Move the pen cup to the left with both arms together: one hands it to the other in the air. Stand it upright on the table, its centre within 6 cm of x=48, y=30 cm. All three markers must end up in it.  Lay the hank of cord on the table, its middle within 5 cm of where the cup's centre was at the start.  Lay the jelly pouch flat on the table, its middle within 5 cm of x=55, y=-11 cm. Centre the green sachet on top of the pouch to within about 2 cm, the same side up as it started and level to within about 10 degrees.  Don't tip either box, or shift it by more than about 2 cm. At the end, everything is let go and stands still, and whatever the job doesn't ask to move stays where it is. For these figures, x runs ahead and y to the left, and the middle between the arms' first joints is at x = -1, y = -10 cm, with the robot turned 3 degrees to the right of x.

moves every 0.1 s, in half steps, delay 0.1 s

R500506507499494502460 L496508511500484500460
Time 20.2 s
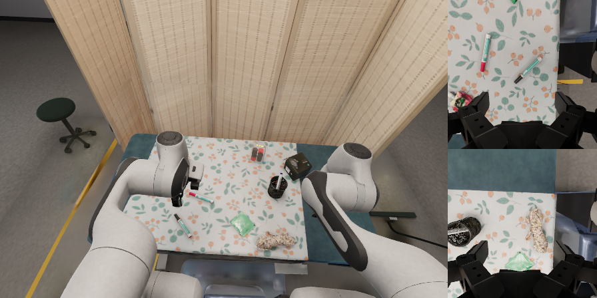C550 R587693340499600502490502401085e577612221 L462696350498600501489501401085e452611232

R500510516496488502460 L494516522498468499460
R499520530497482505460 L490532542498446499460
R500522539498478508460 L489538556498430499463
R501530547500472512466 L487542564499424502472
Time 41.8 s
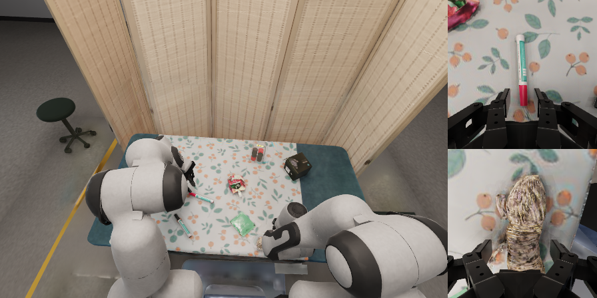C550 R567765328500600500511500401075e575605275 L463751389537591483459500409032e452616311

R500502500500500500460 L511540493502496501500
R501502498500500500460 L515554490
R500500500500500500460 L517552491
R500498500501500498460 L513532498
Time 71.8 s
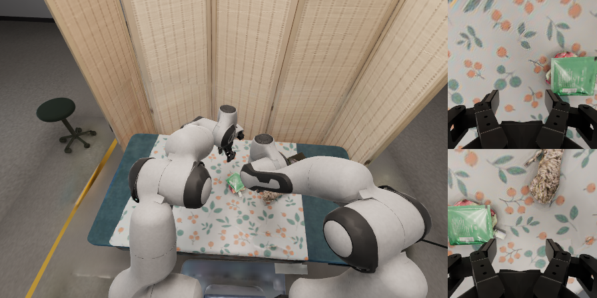C550 R541733382502600498562498421064e578610289 L506734427499600501562502421060e466625323

hold
hold
hold
hold
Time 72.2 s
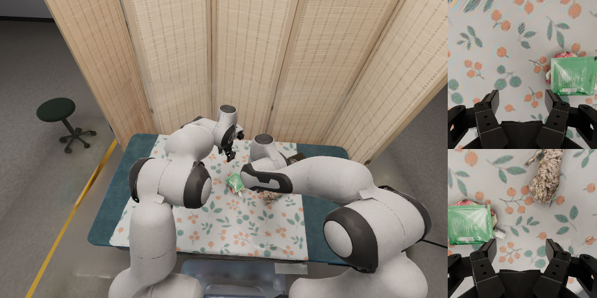C550 R541733382502600498562498421064e578610289 L506734427499600501562502421060e466625323

hold
hold
hold
hold
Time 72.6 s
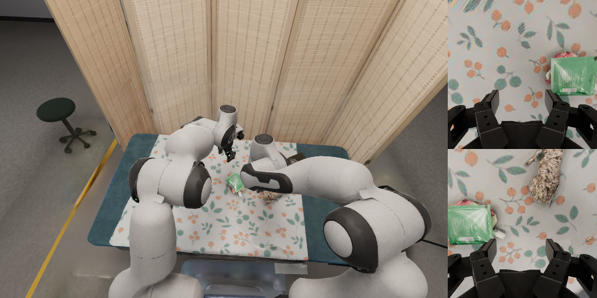C550 R541733382502600498562498421064e578610289 L506734427499600501562502421060e466625323

hold
hold
hold
hold
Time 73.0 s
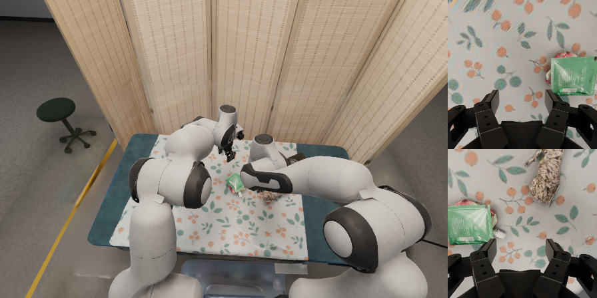C550 R541733382502600498562498421064e578610289 L506734427499600501562502421060e466625323

done
